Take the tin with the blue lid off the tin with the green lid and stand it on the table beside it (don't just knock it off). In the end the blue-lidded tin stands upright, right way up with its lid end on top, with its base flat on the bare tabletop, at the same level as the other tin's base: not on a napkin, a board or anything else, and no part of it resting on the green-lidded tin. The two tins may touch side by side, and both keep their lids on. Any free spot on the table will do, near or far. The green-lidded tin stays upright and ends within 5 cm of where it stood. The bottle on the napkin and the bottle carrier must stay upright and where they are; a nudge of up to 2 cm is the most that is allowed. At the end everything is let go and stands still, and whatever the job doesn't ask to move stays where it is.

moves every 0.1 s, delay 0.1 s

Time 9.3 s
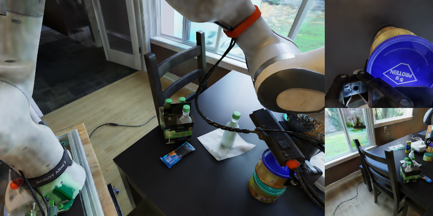C540 R581613313501600499493501600082e476491328

R503501500
hold
hold
hold
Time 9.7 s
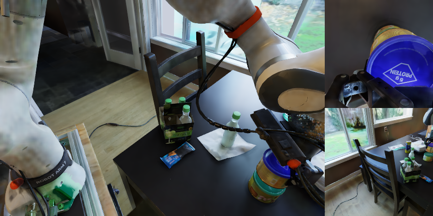C540 R582613314501600499493501600082e477492329

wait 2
R488498500
R477496500
R463495500
R450492502
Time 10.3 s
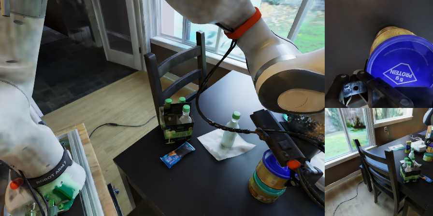C540 R580613313500600498493502600082e476491329

R452490503
R448493505
R445497505502499497490
R450500505502499497490
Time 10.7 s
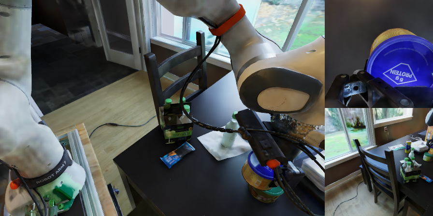C540 R569613312498600498493502600082e470486328

R456513505502499497490
R463525505502500497490
R472526504501500497490
R481534505502499497490
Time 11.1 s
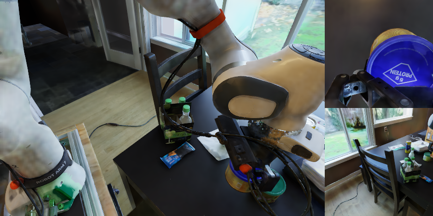C540 R558617312498600498493502600082e465482326

R489536506502499497490
R495538506502499497490
R498530503502499497490
R500527501502499497490
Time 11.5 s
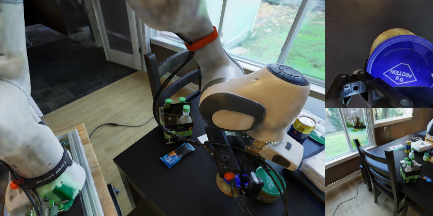C540 R555626313498600498494502600082e468484328

R501522501502499497490
R502519501502499497490
R503517501502499497490
R503515501502498497490
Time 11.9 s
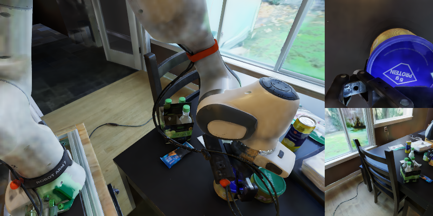C540 R554633313498600497494502600082e471487329

R504512501502498497490
R503511501502498497490
R503511502502499497490
R503512502503499497490
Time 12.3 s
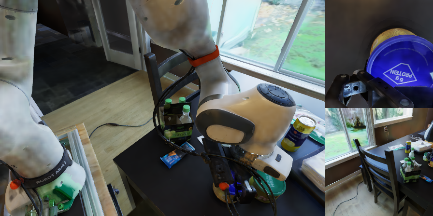C540 R554636313498600497493503600082e473489330

R503510502502499497490
R503508501502499497490
R503505501502499497490
R503503501502499497490
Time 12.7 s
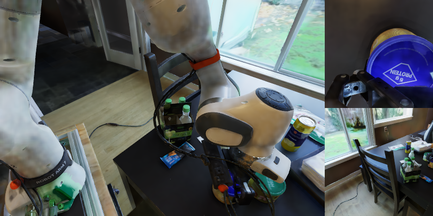C540 R554638313498600497493502600082e475490330

R503502501502499497490
R503502501502499497490
R501502501502499497490
hold
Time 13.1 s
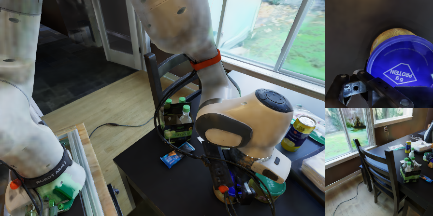C540 R555638313499600499493501600082e475490330

R498501500
R497500500
R497500500
R497500500
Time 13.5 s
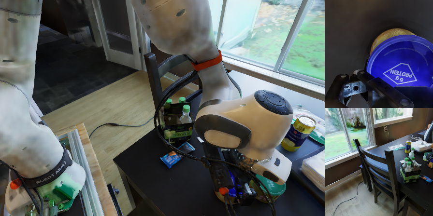C540 R555639313500600500493500600082e475490329

R497500500500500500514
R497500500500500500507
R497500500500500500507
R497500500
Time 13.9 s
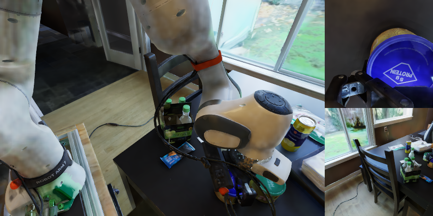C540 R556639313501600500493501600087e475490329

R496500501
R497500501
R498499501
R499499501
